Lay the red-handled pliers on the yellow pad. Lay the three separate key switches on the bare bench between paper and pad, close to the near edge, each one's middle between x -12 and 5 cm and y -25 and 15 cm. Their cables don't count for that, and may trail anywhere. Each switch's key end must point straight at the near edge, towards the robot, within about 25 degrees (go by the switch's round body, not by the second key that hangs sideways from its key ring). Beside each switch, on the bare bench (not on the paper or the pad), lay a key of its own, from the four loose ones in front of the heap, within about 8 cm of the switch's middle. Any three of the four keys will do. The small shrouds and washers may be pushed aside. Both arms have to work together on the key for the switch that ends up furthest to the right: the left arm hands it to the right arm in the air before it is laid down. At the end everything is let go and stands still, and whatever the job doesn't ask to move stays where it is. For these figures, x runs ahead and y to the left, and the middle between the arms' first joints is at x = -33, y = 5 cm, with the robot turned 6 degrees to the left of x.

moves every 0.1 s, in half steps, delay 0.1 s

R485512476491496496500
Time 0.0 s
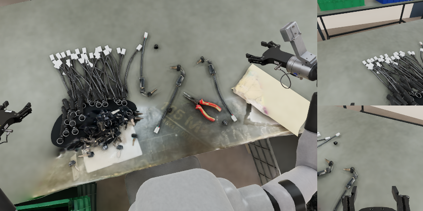C574 R589704360448558563578501563070e624707251 L384703307508558581599500489070e412704192

R470524450482494490500
R467526446480492487500
R465528445480490487500e541456482
R464532443481490485500e541452482
R468536442479490483500
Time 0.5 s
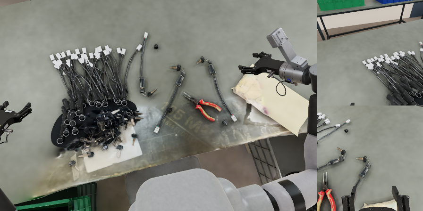C574 R581710348451572549574505567070e631699248 L384703307508558581599500489070e412704192

R463536445481490485500
R469542444482490480500
R466544443484490480500
R463542447486490480500
R460542448488488481500
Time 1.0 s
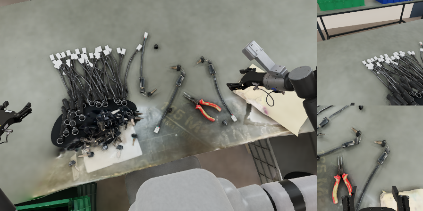C574 R571718335457584535570506572070e640679247 L384703307508558581599500489070e412704192

R460544450490488481500
R457544454492486482500
R454540457494486482500
R459534464498488483500
R480522479499492485500
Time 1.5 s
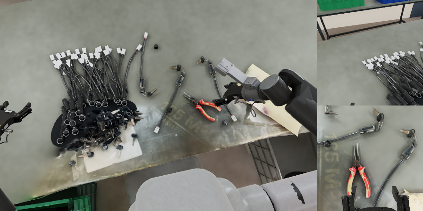C574 R558728323465590525562502578070e641662255 L384703307508558581599500489070e412704192

R492524482499492485500e478416536
R482526480499492487500e475442538
R479526477498492489500
R484522480498492491500
R487518485497494493500
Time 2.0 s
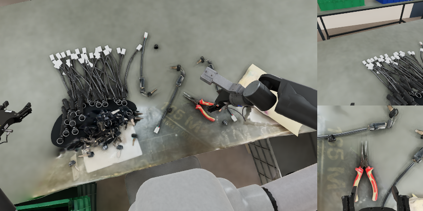C574 R555733320473593524558496581070e636643264 L384703307508558581599500489070e412704192

R488512489
R490510490499498496500
R490510490499496496500
R490508492e495510513
R490508492500498498500e500518510
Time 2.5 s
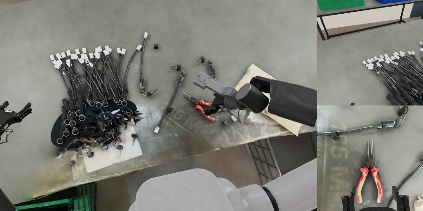C574 R552735318476595522555494583070e632638269 L384703307508558581599500489070e412704192

R492508492498498498500
R495506493
hold
Re504508499
Re505508497
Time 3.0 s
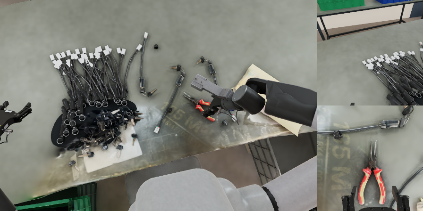C574 R551736317477595522554494584070e632640270 L384703307508558581599500489070e412704192

hold
hold
hold
R500504502
R498510502
R498512502
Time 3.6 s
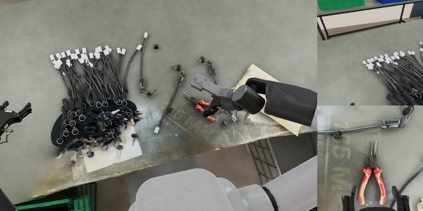C574 R551737317477595522555494584070e632641271 L384703307508558581599500489070e412704192

R498512502e501514506
R495512503e501518506
R496512501
R496512501
R495512503498500502500
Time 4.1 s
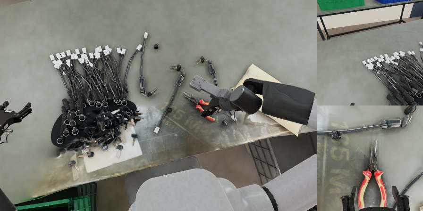C574 R550740318477595522555494584070e631643273 L384703307508558581599500489070e412704192

R498512502
R498512502e501518506
R496512501e501520506
R496514501
R496512501
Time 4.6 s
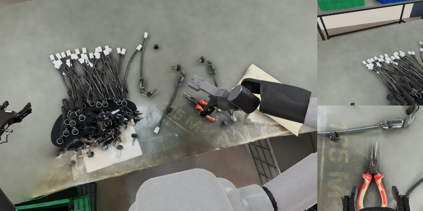C574 R549743319476595521555495584070e630644275 L384703307508558581599500489070e412704192

R495512503
R496510501
R498512502e501520506
R495512503e501522506
R496514499
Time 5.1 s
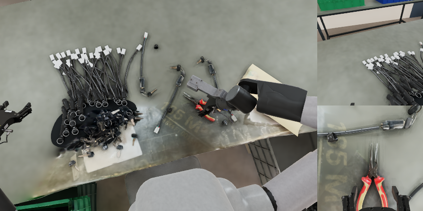C574 R548745320476595521554495584070e629646276 L384703307508558581599500489070e412704192

R496512501
R495512503
R497510503
R498508502e502520502
R498508500e504522501
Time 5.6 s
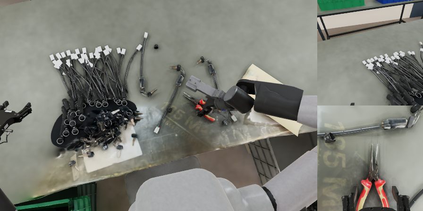C574 R547748321477595521554495584070e628647278 L384703307508558581599500489070e412704192

R499510496
R500508498
R500506502
R500508500
R498508500
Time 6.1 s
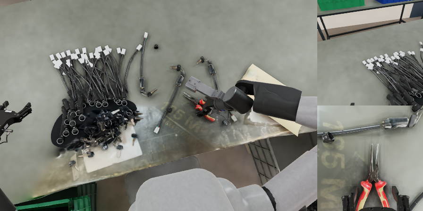C574 R547750320476595521555495584070e628650278 L384703307508558581599500489070e412704192

R500508498
R500508498
R500500500
R500500500
hold
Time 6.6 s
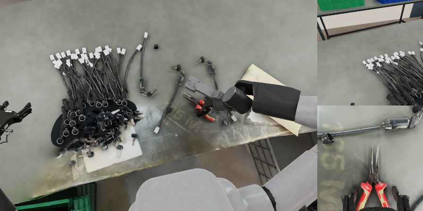C574 R547750321476595521555495584071e628650279 L384703307508558581599500489070e412704192

hold
hold
hold
R500496498500500500460
R500492498500500500460
R502494500502500500460
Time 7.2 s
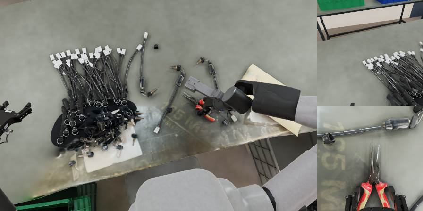C574 R547750320477595521555495584042e628650279 L384703307508558581599500489070e412704192

R500496502502500500460
R498496502500500500460
R496496501500500502460
R498496502
R497496503
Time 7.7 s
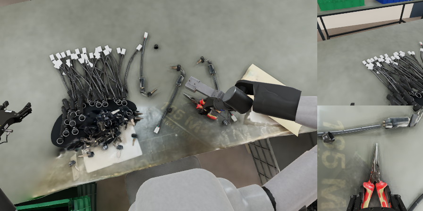C574 R548750320476595521555495584042e629649278 L384703307508558581599500489070e412704192

hold
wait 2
R508458502500500498490
R516416502
R534420512499502496490
R552448514495504493490
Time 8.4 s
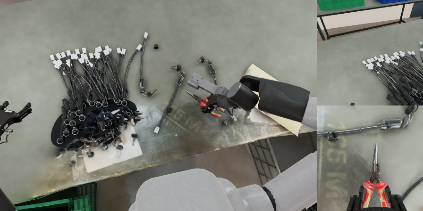C574 R551739320479596519554496584042e632649273 L384703307508558581599500489070e412704192

R562464514493506492490
R564474514495506493490
R570484516496506491490
R571490512492506490490e511494478
R572492510494506490490e507480477
